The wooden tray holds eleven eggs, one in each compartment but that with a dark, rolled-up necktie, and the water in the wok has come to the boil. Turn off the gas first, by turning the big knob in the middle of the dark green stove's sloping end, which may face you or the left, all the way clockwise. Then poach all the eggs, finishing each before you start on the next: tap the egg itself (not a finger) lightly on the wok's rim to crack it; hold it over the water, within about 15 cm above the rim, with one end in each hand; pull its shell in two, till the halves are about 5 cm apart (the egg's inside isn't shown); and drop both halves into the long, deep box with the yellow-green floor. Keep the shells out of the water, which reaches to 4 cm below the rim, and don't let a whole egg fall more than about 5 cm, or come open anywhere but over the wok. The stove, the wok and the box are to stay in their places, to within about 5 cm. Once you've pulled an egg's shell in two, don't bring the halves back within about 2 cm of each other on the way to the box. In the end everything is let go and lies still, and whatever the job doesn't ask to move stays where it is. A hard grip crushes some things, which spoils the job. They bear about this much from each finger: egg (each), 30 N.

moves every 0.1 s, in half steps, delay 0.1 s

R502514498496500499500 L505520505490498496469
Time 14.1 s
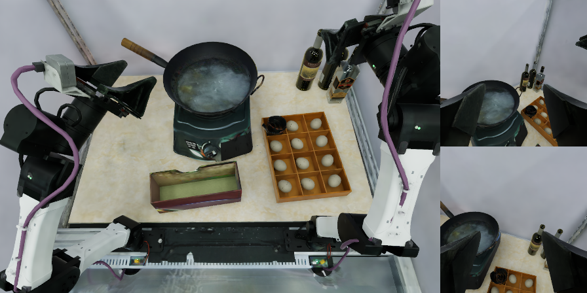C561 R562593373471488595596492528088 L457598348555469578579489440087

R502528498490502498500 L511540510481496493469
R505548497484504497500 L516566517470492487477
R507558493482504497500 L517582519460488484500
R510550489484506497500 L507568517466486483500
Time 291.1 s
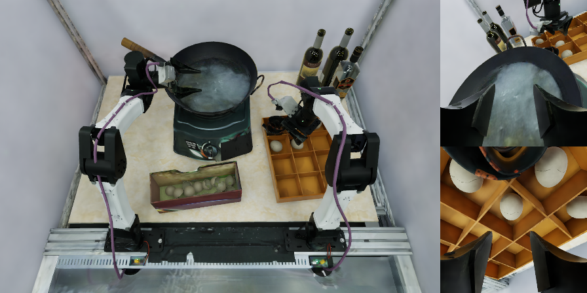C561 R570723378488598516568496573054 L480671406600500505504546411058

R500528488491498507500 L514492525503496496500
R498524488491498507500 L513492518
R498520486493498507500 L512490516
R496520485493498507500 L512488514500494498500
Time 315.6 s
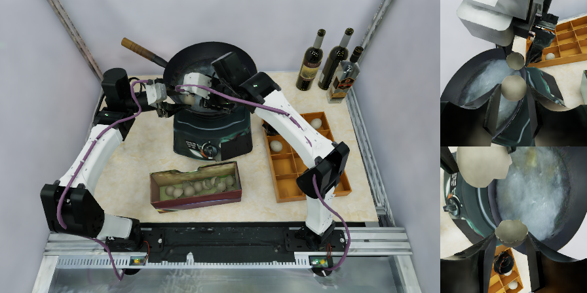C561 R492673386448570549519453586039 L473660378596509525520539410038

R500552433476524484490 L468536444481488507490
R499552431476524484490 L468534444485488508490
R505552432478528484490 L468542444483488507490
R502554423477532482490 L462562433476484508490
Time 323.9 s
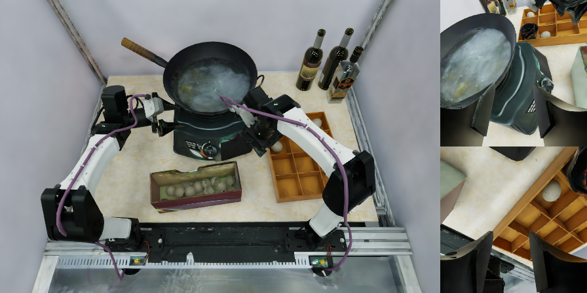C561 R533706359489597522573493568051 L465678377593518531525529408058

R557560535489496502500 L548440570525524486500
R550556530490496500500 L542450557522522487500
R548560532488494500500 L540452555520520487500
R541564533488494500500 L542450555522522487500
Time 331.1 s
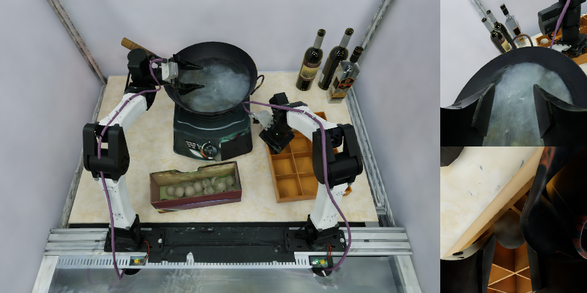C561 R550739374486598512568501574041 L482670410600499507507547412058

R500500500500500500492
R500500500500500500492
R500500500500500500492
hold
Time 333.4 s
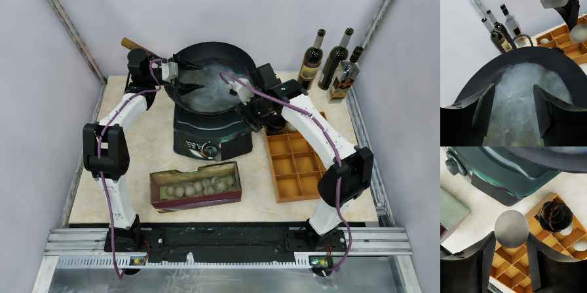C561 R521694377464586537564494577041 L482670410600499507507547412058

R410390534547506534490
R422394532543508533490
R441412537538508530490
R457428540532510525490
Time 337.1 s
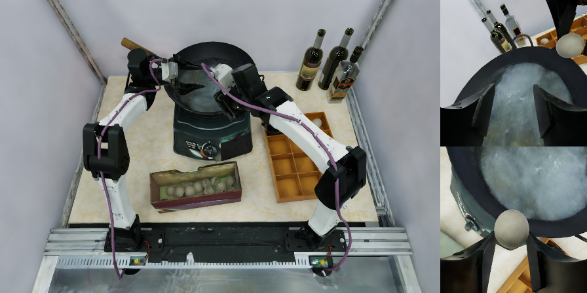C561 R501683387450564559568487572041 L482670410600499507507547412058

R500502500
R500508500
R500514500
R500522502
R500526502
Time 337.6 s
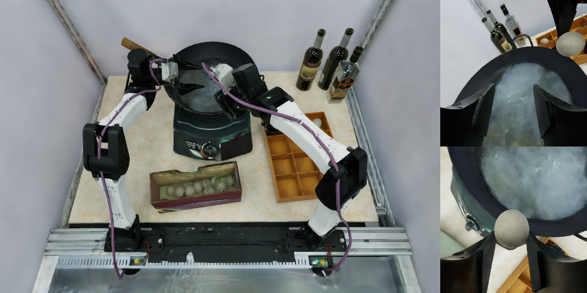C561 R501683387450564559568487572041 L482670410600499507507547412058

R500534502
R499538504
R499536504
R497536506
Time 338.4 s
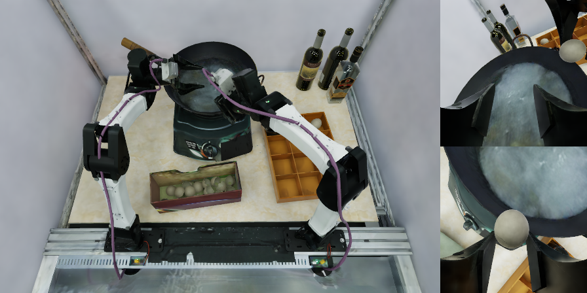C561 R501687387450564558568487572041 L482670410600499507507547412058

hold
hold
hold
R496482510507488493490
R495462517516476486490
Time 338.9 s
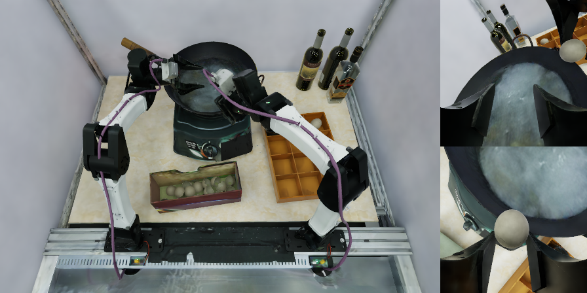C561 R502687387450564559568487572041 L482670410600499507507547412058

R491452533525464482490
R489464543528458476490
R484500550523454471490
R486528561520454465490
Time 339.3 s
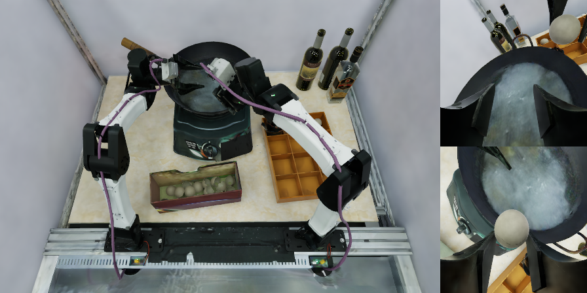C561 R500673390444556561557473577041 L482670410600499507507547412058

R485544569520454465490
R482542572522452465490
R481538568521452469490
R482532562519456473490
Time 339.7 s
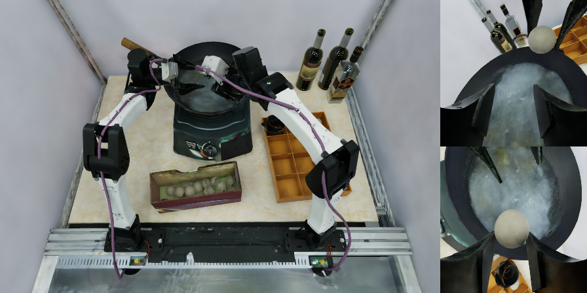C561 R498673400441557557537456582041 L482670410600499507507547412058

R486534550516462476490
R489538533507472483490
R490542527504476485490
R492542527502478486490
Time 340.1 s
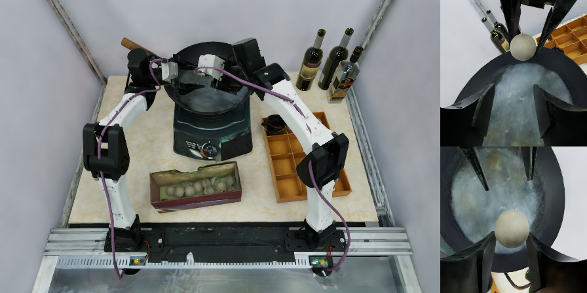C561 R496672407437556554521445581041 L482670410600499507507547412058

R491542529502480488490
R493544531502482488490
R494546527500484488490
R492546527500482488490
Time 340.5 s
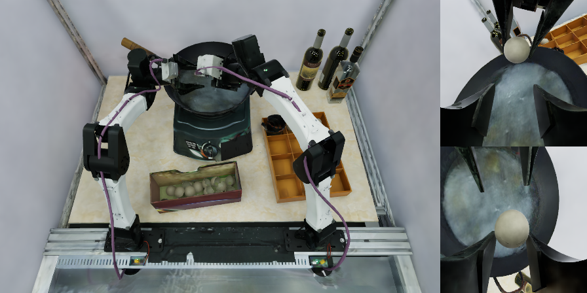C561 R495671410436556552512440579041 L482670410600499507507547412058

R492544525500484490490
R495546521495488491490
R498548514493492493490
R498548512493494495490
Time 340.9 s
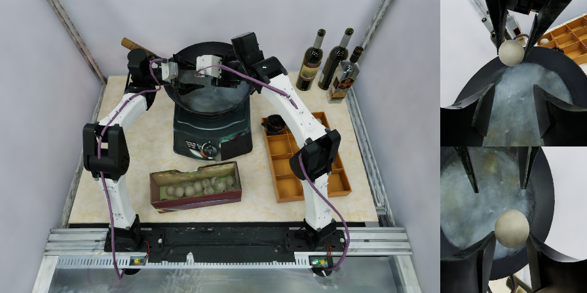C561 R495671412435556551507437578041 L482670410600499507507547412058

R498548510491494494490
R498548510490494496490
R498548510490494496490
R498544510492496497490
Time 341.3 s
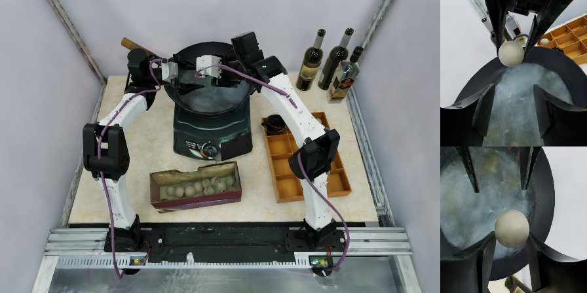C561 R494672412434557550505438578041 L482670410600499507507547412058

R499534506494498497490
R498520500
R496512497
R498508498
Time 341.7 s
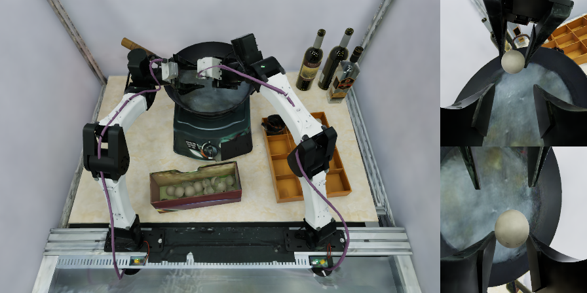C561 R495676413434559548503439580041 L482670410600499507507547412058

R498504498
hold
hold
R498490502
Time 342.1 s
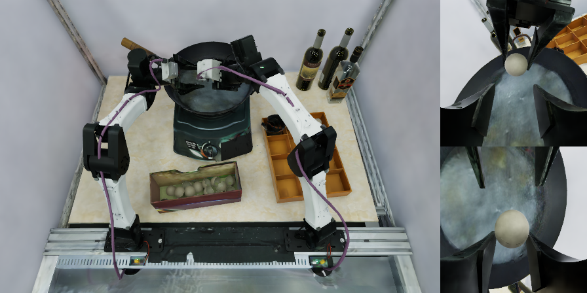C561 R495678413435560546503441581041 L482670410600499507507547412058

R498488502
R500488502
R500488502
R500488502
R500490502
R502490502
R502490502
R502492500
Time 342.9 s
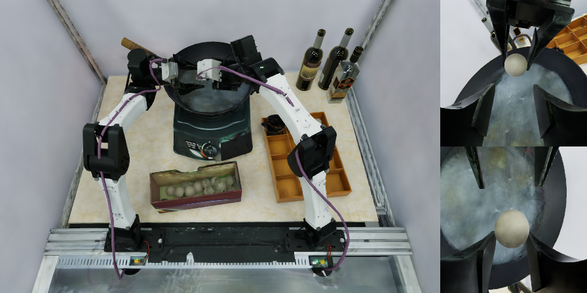C561 R495678413435560547503441580041 L482670410600499507507547412058

R500492500
R500492500
R502494500
R502494500
R502494500 L510500500
R500494500 L520500499
R500494500 L533498499
R500494500 L541498498
R502494500 L540498502
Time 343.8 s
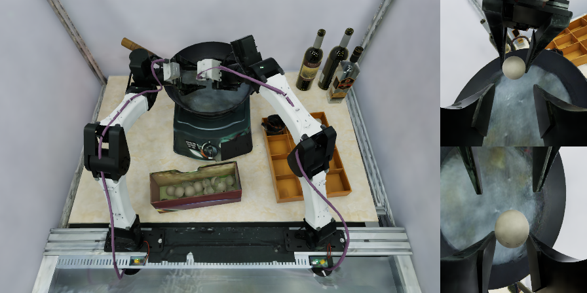C561 R495678413435560547503440580041 L484670409600499505505547412058

R502494500 L527502506
R502494500 L520504511
R500494500 L518506513
R500494500 L520506511
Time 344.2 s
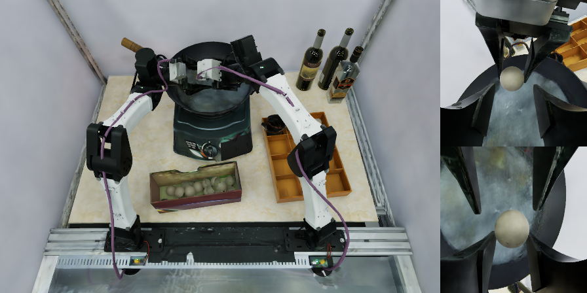C561 R495678413435560547503440580041 L488669408600499505505548412058

R500494500 L525508510
L527512510
L522514512
L516516513
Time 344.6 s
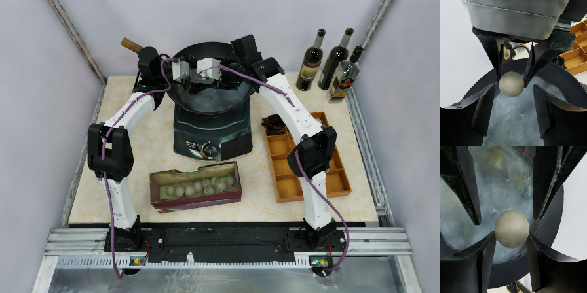C561 R495677414435559547503440580041 L491667408600498505505548413058

L510520514496496501500
L506520515494496501500
L506520515
L506520513
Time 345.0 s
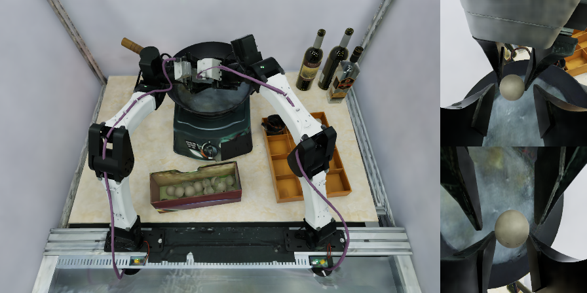C561 R495677414435559547503440580041 L492667408600498506506548413058

L505518509
L504512503
hold
L500496498
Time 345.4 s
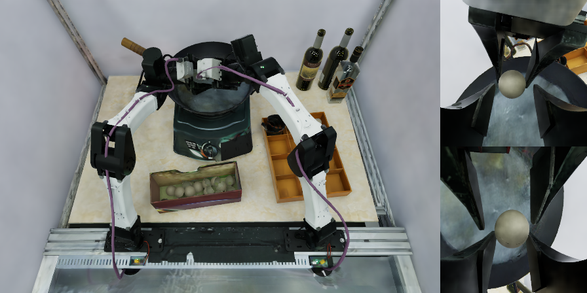C561 R495677414435559547503440580041 L493670410600499507507546412058

L500496498
L500496498
L500496498
L500496498
L500496498
L500496498
L500496498
hold
L498496498
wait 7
L500498500502500500492
L500498500502500500492
L500498500502500500484
L500498500502500500484
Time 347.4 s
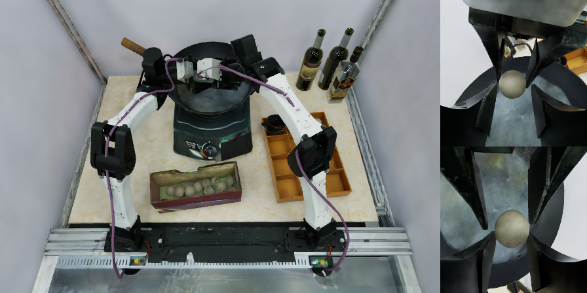C561 R495677414435559547503440580041 L493670410600499507507546411050

L500498500502500500484
L500498498500500500489
L500498498500500500492
L500498498500500500492
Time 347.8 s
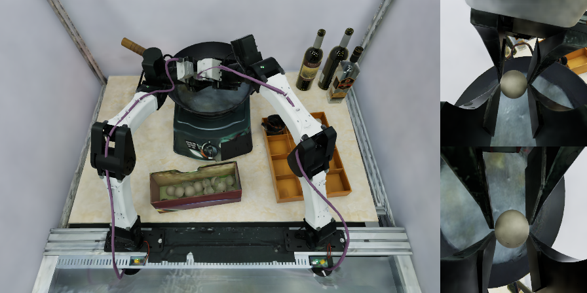C561 R495677413435560547503440580041 L493670410600499507507546412040

R504498503 L494494497
R510500504 L490490496
R515500506 L483484493
R519500507 L477478490
R525500508 L472472487
R533500511 L468466485
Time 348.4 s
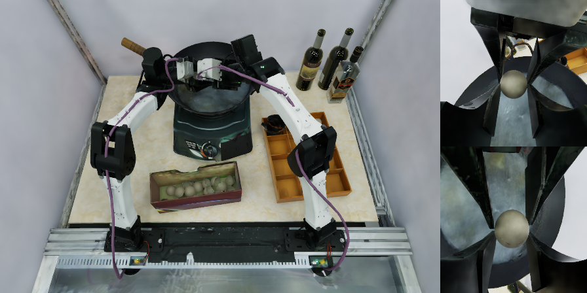C561 R495677413434559546503440580041 L493670410600499507507546411040

R540502514 L462460484
R548504518 L456456483
R544510491495512493490 L446462457502498500490
R542516466490522488490 L438466433498496502490
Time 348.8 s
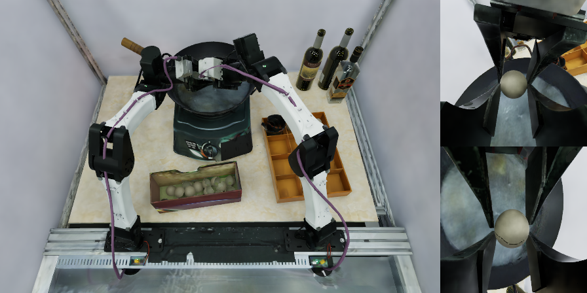C561 R494675412430557543502441580041 L492668409600500508507545411040

R543522446484530485490 L429474412495492503490
R533522430480536485490 L432478406495488505490
R510524412476532488490 L448496407493488505490
R492532399472530487490 L458516410487488506490
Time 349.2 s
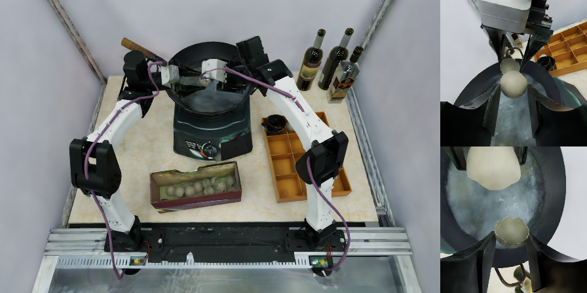C561 R500673406439561550509442581041 L483661396599501511510545411040

R493540418474524488490 L465528440487488506490
R502546421472528487490 L462532445485486506490
R509550420472530485490 L458534445485482508490
R507550406470532485490 L454540430483480507490
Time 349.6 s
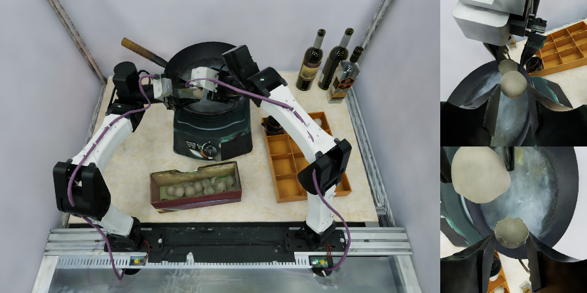C561 R496673394445566551515448584041 L480661383599503514511543410040

R503544417474526488490 L462528443487484506490
R503542415476526488490 L462530443489484506490
R509548418476530486490 L462542445485484506490
R508556408472532483490 L456562434481482507490
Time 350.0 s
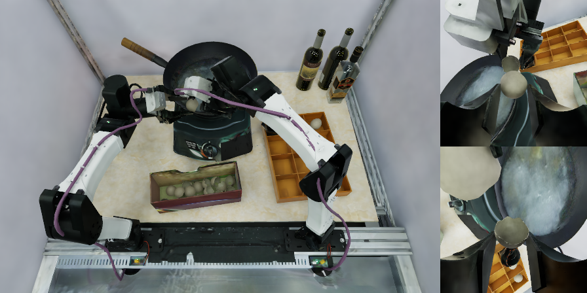C561 R494674382451572550522455586041 L475661372598505519515541410040

R509552420476526484490 L464554448483484507490
R509554420476526484490 L466552448485484506490
R514558423476530484490 L466558448485484506490
R513562415476532484490 L461578439481484507490
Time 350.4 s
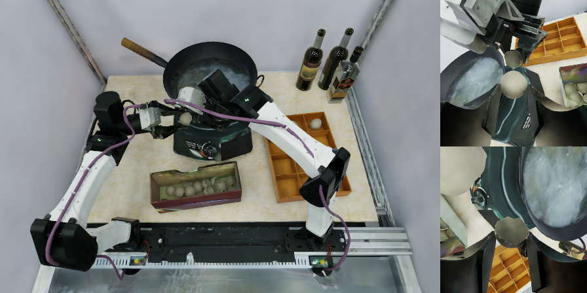C561 R491677371459577548529461588041 L471664361596508525520538410040

R512556425480526485490 L467566454483486507490
R514560427480526485490 L468566457485486506490
R515562431480526485490 L468576457483486505490
R516568426480528483490 L466594446481486507490
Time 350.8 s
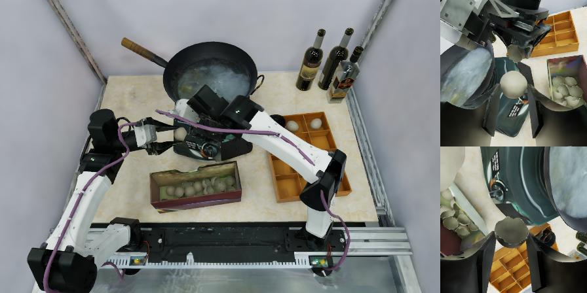C561 R490682360465582545536467587041 L467670351595511530524535410040

R514560435482522483490 L472576457483488505490
R514562435484522483490 L474576459485488506490
R518564438484524483490 L472584459483488505490
R519574434485526481490 L469598455481488505490
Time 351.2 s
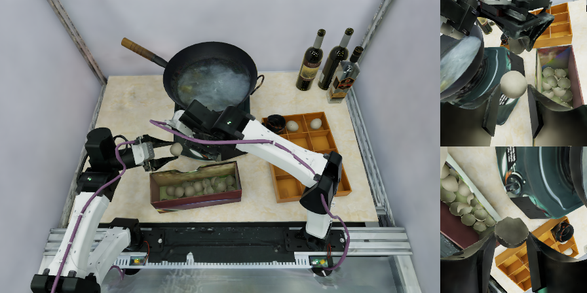C561 R488687351470586542542472586041 L463678343593514534528533410040

R518566440487522482490 L474582459483490503490
R516560448488520484490 L479572464485492504490
R519556456488518484490 L485566467486494502490
R522556461491518482490 L487566470484496501490
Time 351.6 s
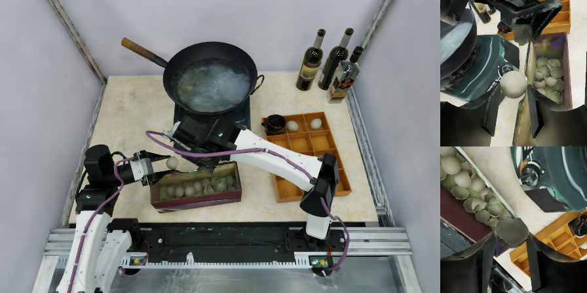C561 R487692342475588539548476584041 L459686336591517539532533411040

R522554465491514482490 L488562474484496501490
R521550469493512481490 L489552478486498500490
R522548473493510481490 L493548481486500500490
R524548475493510481490 L493544481486500498490
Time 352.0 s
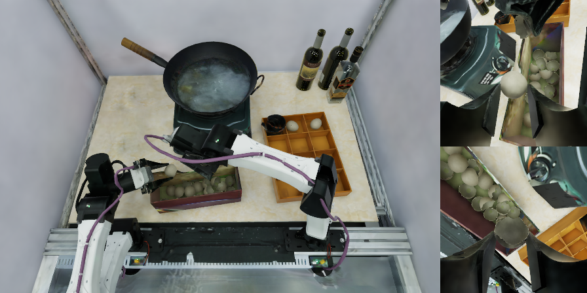C561 R486694338477590538552479583041 L457691333589520541534531411040

R524550477493508479490 L497538481488502498490
R526552478493508479490 L497538481488502496490
R524552477493508479490 L499536480488502496490
R525552480496506477490 L501534484488502496490
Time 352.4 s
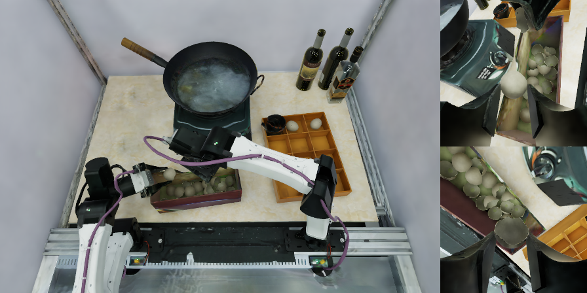C561 R486695336477590537555481581041 L456694331588521543536531412040

R525550484496504477490 L502528486489504494490
R526548488496504477490 L501524492489504494490
R528546492498504477490 L503522494489504494490
R528546492498504477490 L503522494491504494490
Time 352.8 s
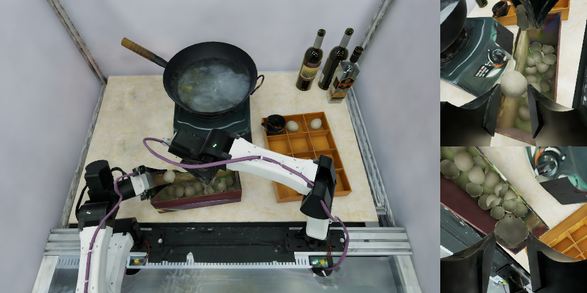C561 R486696335478590536556481581041 L456695330587522543536530412040

R527546494498502477490 L505520495491504494490
R523542494497502479490 L503516496491504494490
R515530496498500486490 L502508498494502497490
R507514497499500492490
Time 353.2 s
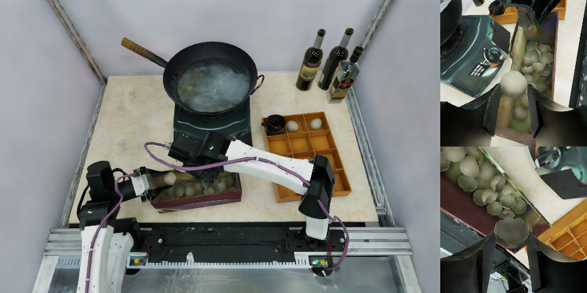C561 R489700334485592536555478581041 L456697329588522541535527410040

hold
R500496500
R498496502
R498494502
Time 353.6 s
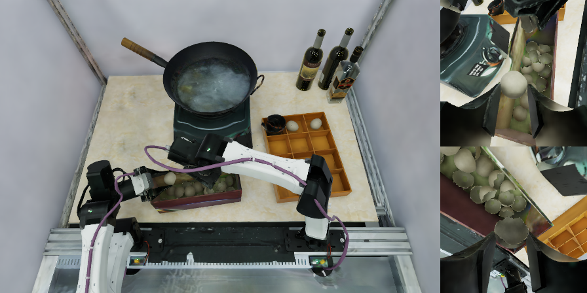C561 R490702334488593535554476581041 L456698329589522541535526410040

R498496502
R498494502
R498496502
R498496502
R498496502
R498496502
R498496502
R498496502
R498496502
R498496502
R498496502
R498496502
R498496502
R498496502500500502514 L500500502500500500519
R498496500500500502510 L500500502500500500519
R496496499500500502508 L500502502500500500516
L500502500
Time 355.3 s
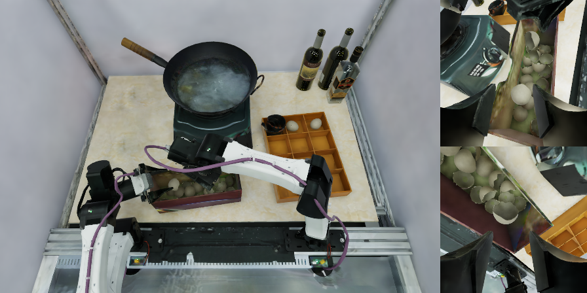C561 R490702334488593535554476581051 L456697329589521541535526410057

hold
hold
hold
R514488500 L494492499
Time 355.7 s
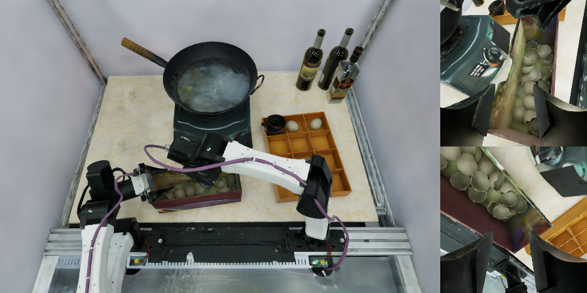C561 R489701334487593536554476581051 L456697329589521541535526410057

R526476502 L490482498
R552474516498512502500 L484466501
R576472530497524504500 L481444503
R578476533497526506500 L488442502504506499500
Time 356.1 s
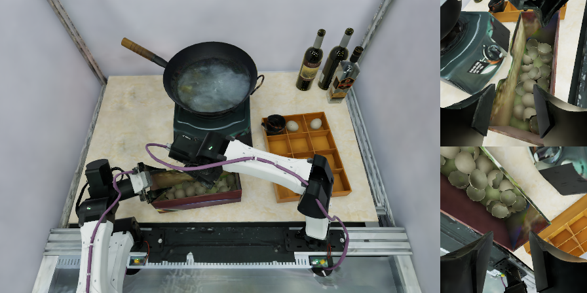C561 R491700335487593536556477579051 L454697330588523542537524410057

R586496534495534503500 L502446514507510495500
R584516532492538501500 L516450527509512493500
R569528523490534498500 L515454531511510494500
R570528529490538500500 L521444548513510494500
